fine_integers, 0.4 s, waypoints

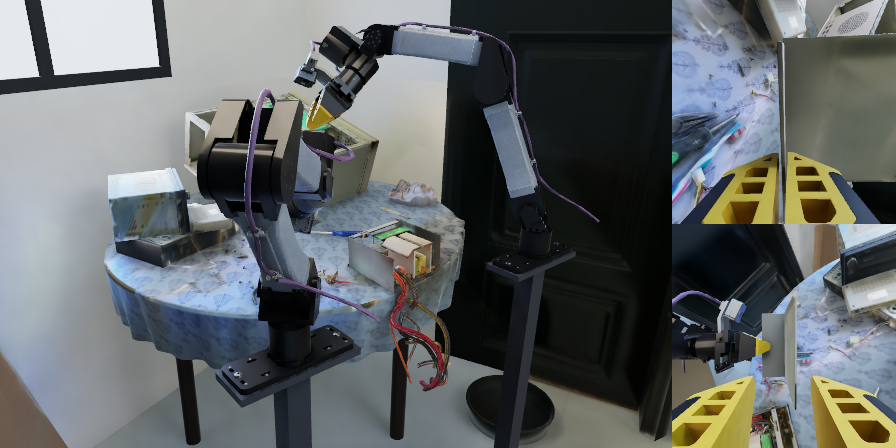R 333 27 294, -3 80 -60, 88 -26 -39, 36. L 253 150 142, 85 -21 -48, 33 -50 80, 2. Camera -597 677 490, 75 -57 -35, -61 -80 0
33321,2652,29435,-19421,-11883,-5589,3646,25349,15010,14167,20192,9907,10195,193

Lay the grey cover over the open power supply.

33342,2681,29470,-19353,-11958,-5567,3568,25926,14423,16195,19249,9850,10234,0
